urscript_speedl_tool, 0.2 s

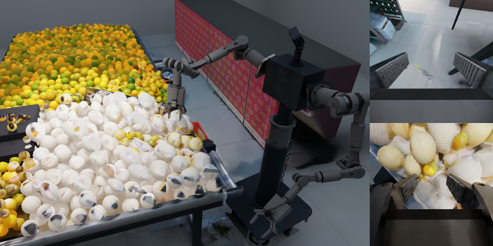R -59 951 1449, -6 100 -3, -96 -5 26, 58. L 349 1246 899, -66 66 -36, -49 -2 87, 81. Base. Head -37 34. Camera 1150, 0 56 83, 100 0 0

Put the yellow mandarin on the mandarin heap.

speedl(in_tool([0.027, -0.033, 0.171, 0.04, -0.02, -0.03]), a=5) # right
rq_move(65) # right
speedl(in_tool([0.000, 0.000, 0.000, 0.00, 0.00, 0.00]), a=5) # left
rq_move(0) # left
set_base([0.000, 0.000, 0.01])
set_head([0.00, 0.00])
